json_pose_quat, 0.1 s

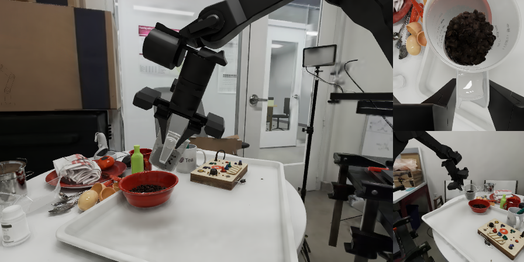R 502 105 198, 43 -10 -90, -86 -36 -37, 22. Camera 274 489 301, 39 -90 -18, -92 -40 1
{"arm": {"position": [0.502, 0.105, 0.198], "rotation": [0.083, -0.799, 0.558, -0.210], "gripper": 0.022}}

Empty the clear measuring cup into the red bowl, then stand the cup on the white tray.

{"arm": {"position": [0.551, 0.108, 0.202], "rotation": [0.169, -0.728, 0.632, -0.205], "gripper": 0.000}}
